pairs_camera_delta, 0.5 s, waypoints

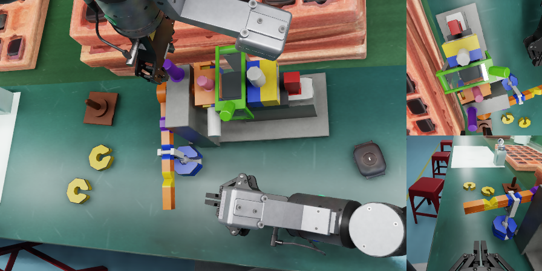R 15 100 633, -75 -3 66, 18 -97 16, 2. L -52 -102 550, 9 17 98, -26 96 -14, 32. Camera 696, -34 -22 -92

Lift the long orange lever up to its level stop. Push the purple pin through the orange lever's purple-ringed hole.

R: position x=-10 y=+1 z=+4 rotation rx=-0.1 ry=-0.1 rz=-0.2 grip=-1 | L: position x=-1 y=-3 z=+7 rotation rx=+0.5 ry=-0.2 rz=-0.2 grip=-1
